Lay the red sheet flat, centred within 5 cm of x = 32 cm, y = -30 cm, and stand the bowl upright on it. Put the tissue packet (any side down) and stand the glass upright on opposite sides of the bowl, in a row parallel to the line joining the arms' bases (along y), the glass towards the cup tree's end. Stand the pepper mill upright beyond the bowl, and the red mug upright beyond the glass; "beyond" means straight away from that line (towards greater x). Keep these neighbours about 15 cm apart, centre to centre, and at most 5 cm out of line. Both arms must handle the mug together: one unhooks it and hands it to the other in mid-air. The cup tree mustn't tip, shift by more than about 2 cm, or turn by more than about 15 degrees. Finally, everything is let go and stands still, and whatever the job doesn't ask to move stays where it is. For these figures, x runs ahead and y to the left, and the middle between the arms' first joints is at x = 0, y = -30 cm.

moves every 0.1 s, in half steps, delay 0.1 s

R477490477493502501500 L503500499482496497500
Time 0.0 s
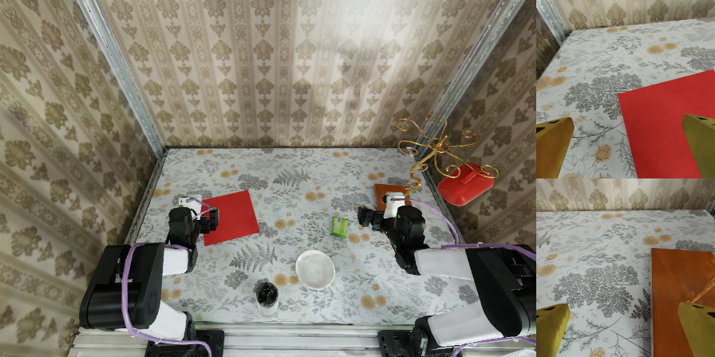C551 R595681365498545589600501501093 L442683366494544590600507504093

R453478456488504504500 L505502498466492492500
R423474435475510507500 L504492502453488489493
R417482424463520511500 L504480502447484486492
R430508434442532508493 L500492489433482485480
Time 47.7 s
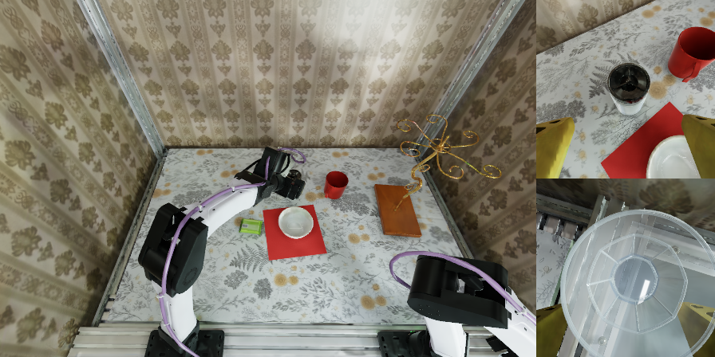C551 R652687254543589518531504405092 L519663381538567563585500448092

R522492483495504491500
R519492486495504491500
R519492486495502491500
R518492488495502491500
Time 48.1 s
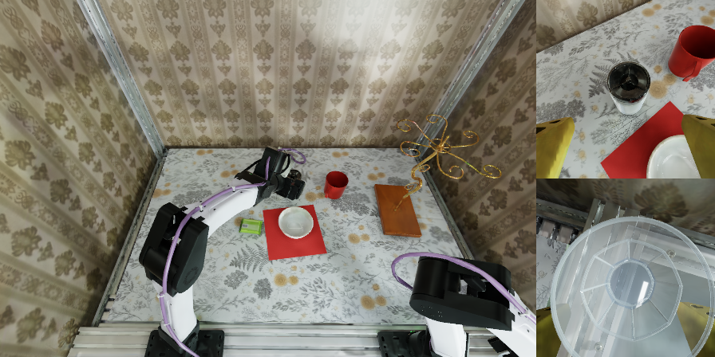C551 R653687254544588517530503405092 L519663381538567563585500448092

R515494491496502494460
R509496493497502497460
R506498496499502497460
R505498498499500497460
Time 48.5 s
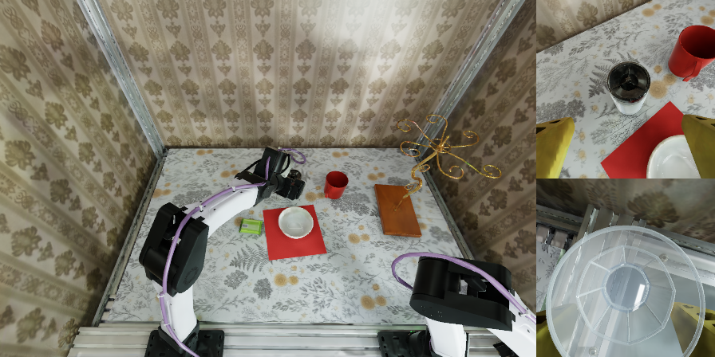C551 R654687253546588515529501404079 L519663381538567563585500448092

R505498498499500497460
R504498500
hold
hold
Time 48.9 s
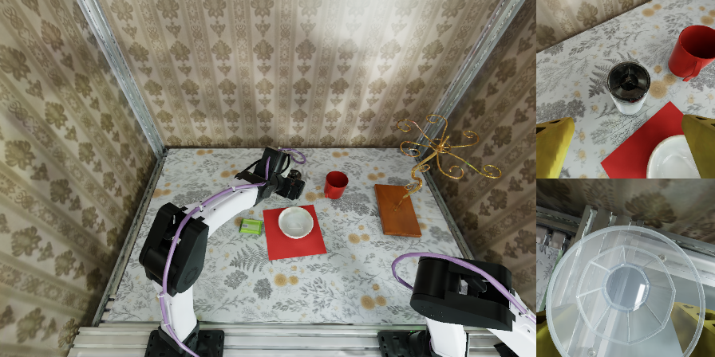C551 R655687252546588515529501404079 L519663381538567563585500448092

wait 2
R502464501
R500428500
R500392515501496498490
R502364527500492496490
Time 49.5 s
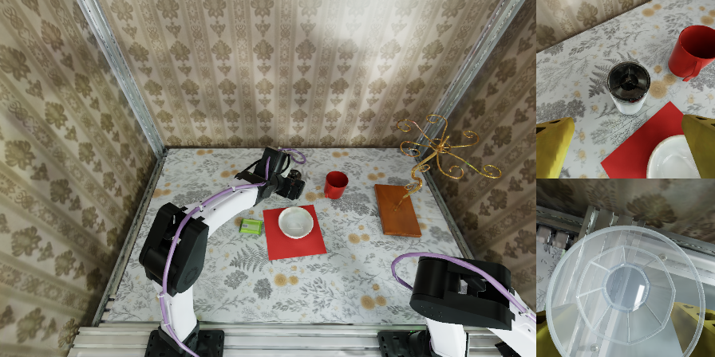C551 R655681252546588515529501404079 L519663381538567563585500448092

R487380568501480498490
R466408601504470506490
R441446629504456510490
R428464635504448510490
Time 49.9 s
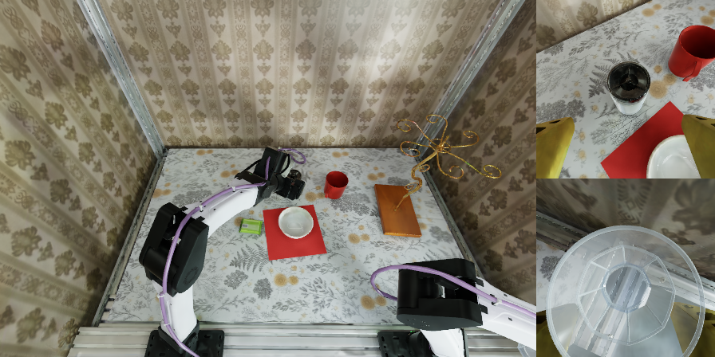C551 R655666267545586523548499412079 L519663381538567563585500448092

R417476630501444507490
R416480623500444504490
R411488614499444502490
R408498607499448502490
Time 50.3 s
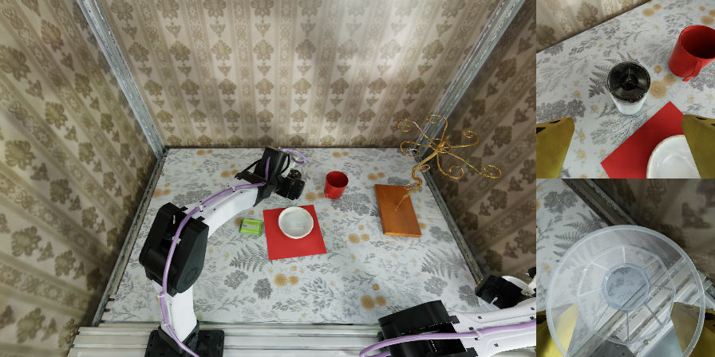C551 R642664292531587539579500438079 L519663381538567563585500448092

R404506599499452502490
R407514593499458502490
R414512592501464498490
R420506597504468495490
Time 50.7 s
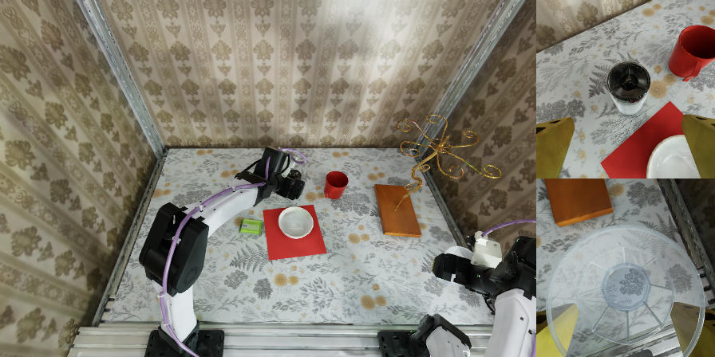C551 R619667310509589545597502476079 L519663381538567563585500448092

R422504602507472494490
R423506606507476494490
R418506609509478493490
R414500611514480493490
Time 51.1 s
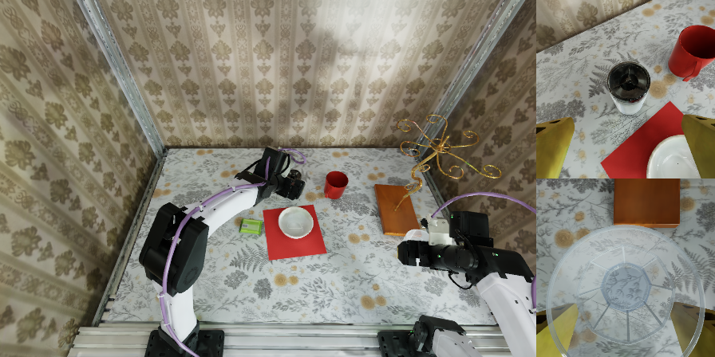C551 R603672322498591541600503498079 L519663381538567563585500448092

R410492616518482494490
R405484623523484497490
R399476631525486497490
R393474635526488500490
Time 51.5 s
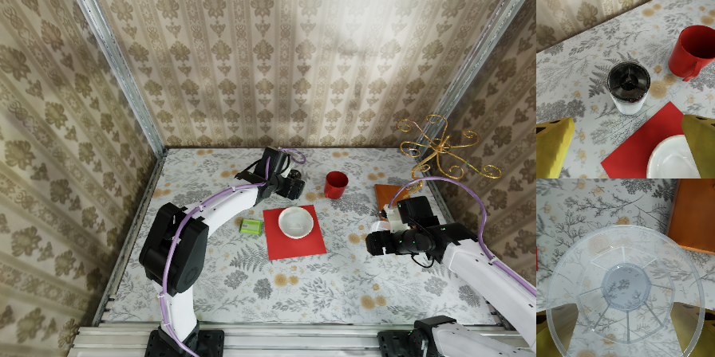C551 R585679334492592537599502515079 L519663381538567563585500448092

R391480630526492500490
R392488622523496501490
R417492600523500501490
R441496584522504500490
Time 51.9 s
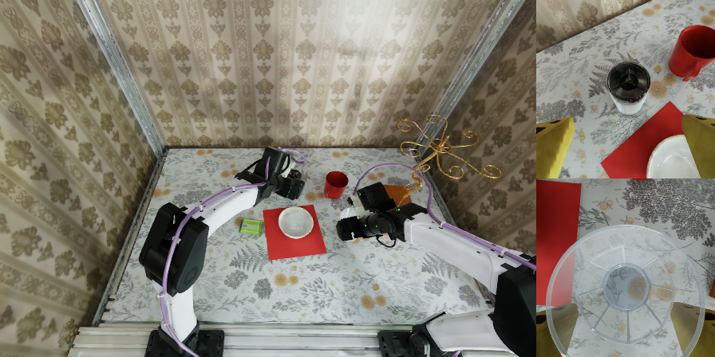C551 R567683348489592539597502524079 L519663381538567563585500448092

R473494565520508500490
R489494552518508499490
R496494546517508501490
R498496540517506501490
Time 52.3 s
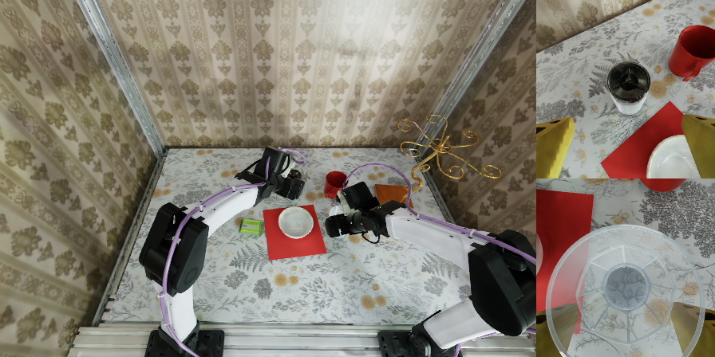C551 R564687352488591541597502523079 L519663381538567563585500448092

R501506533515506500490
R504516526512506496490
R509514521509506495490
R509506519509506495490
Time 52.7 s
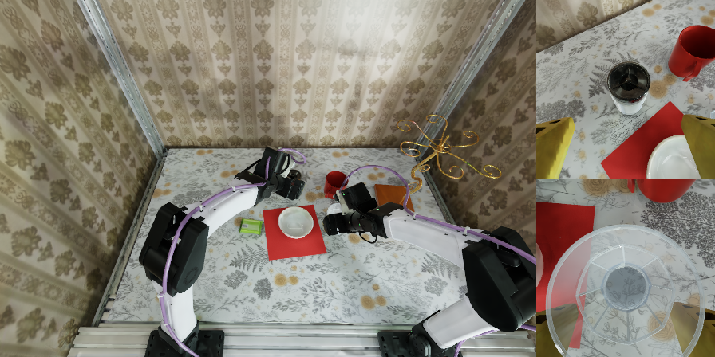C551 R562688354487588545597503523079 L519663381538567563585500448092

R510504513504504495514
R511500509502504494514
R512470507502504494513
R513442505500504494500
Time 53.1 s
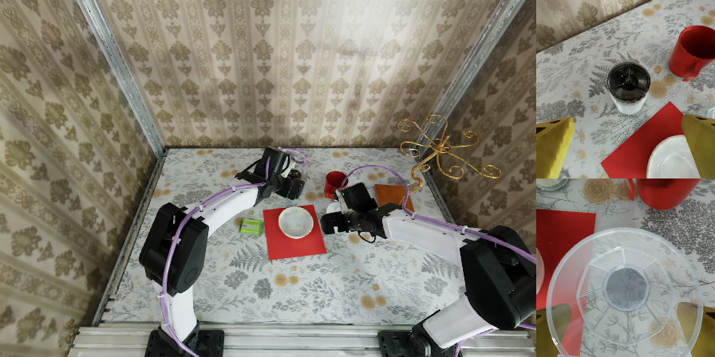C551 R562688355487588546597503523092 L519663381538567563585500448092

R513422505500504494500
R513406505504504495500
R531408474502506494500
R547416444499508493500
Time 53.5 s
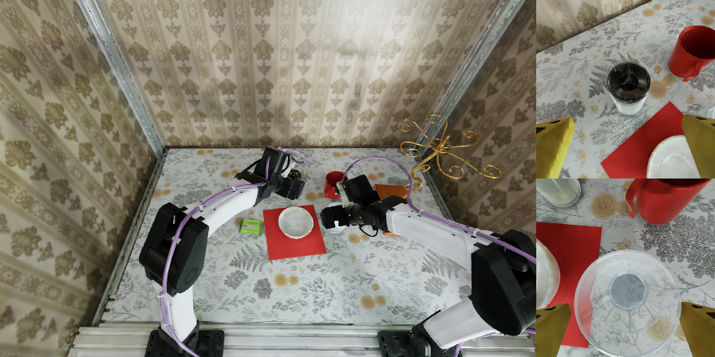C551 R562676355486587548597503522092 L519663381538567563585500448092

R572422415497514492500
R592430400495522491500
R618458394492532488500
R639484396488540488500
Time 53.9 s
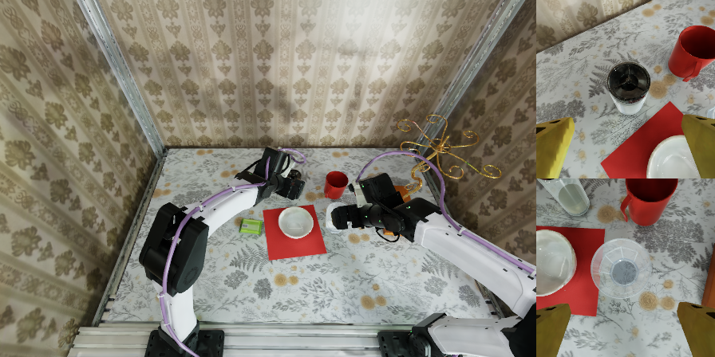C551 R571662343487584553599505515092 L519663381538567563585500448092

R635500407487536486500
R614502415486526487500
R571504439488514488500
R545508460488506488500
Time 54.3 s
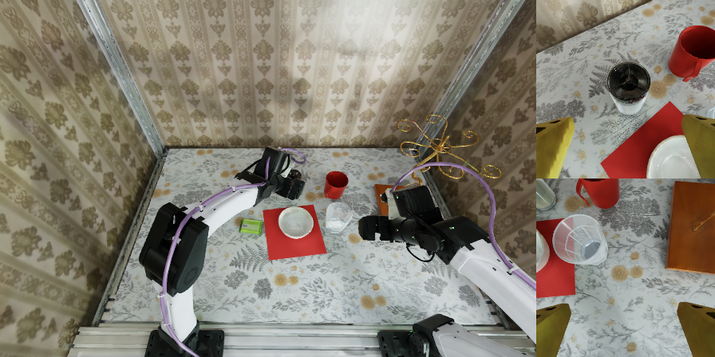C551 R585660334495585552600505502092 L519663381538567563585500448092

R524514473489500489500
R522514479489500489500
R521512481491500490500
R520510483491502490500
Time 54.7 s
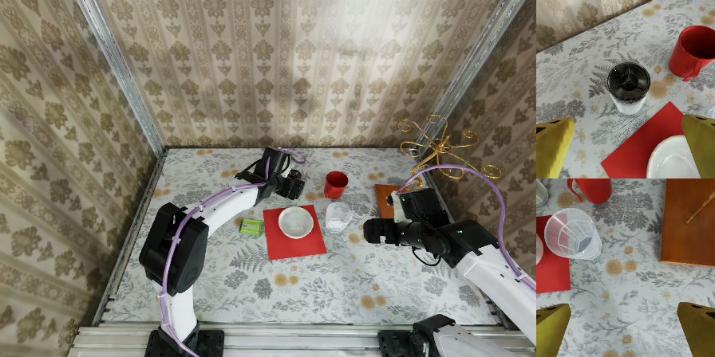C551 R586661332496586550600503502092 L519663381538567563585500448092

R519508486492502492500
R516506492496502494500
R510502496
R505500498
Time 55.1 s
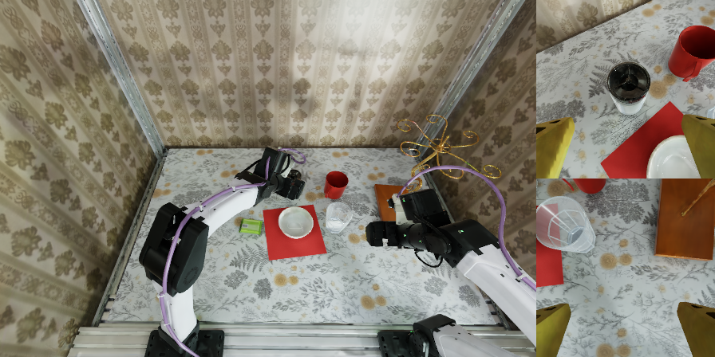C551 R588662331499588548600501502092 L519663381538567563585500448092

hold
hold
hold
hold
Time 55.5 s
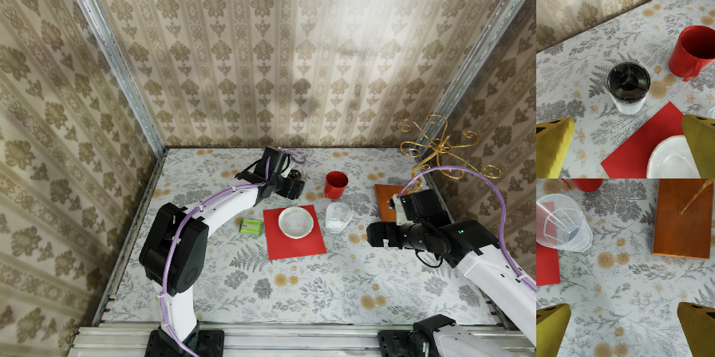C551 R588662331499588548600500501092 L519663381538567563585500448092

hold
hold
hold
hold
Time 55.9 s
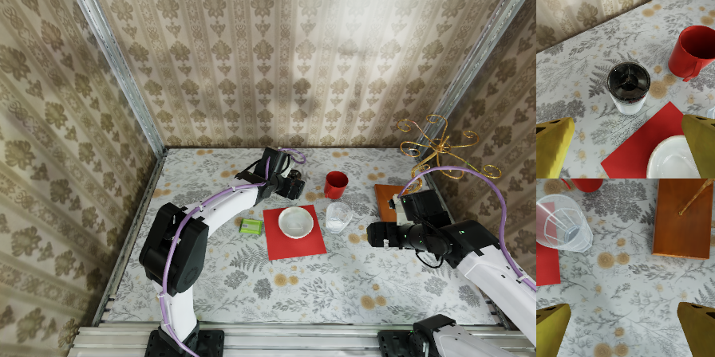C551 R588662331499588548600500501092 L519663381538567563585500448092

hold
hold
hold
hold
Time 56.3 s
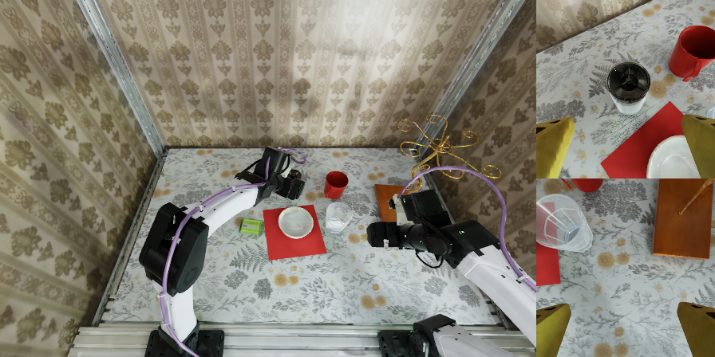C551 R588662331499588548600500501092 L519663381538567563585500448092

hold
hold
hold
hold
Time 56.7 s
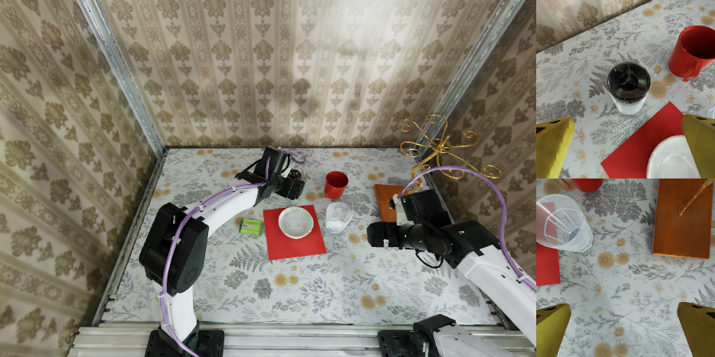C551 R588662331499588548600500501092 L519663381538567563585500448092

done
